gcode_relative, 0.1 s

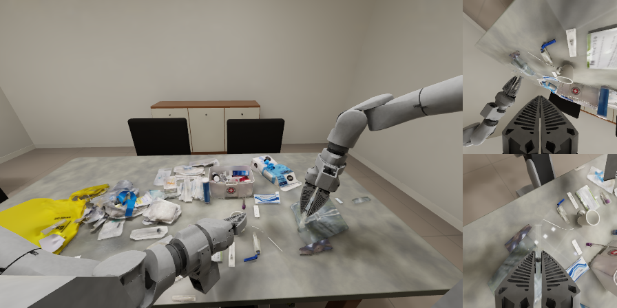R 209 -246 106, -6 21 -98, 52 84 15, 15. L 131 -14 162, 72 -60 -34, 48 79 -38, 0. Base. Camera -242 26 574, 89 0 -46, 0 -100 0

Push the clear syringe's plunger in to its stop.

T1 G91 G1 X0.0 Y6.1 Z0.6 A0.2 B0.1 C-0.3 S0.0
T2 G91 G1 X0.1 Y0.2 Z-0.4
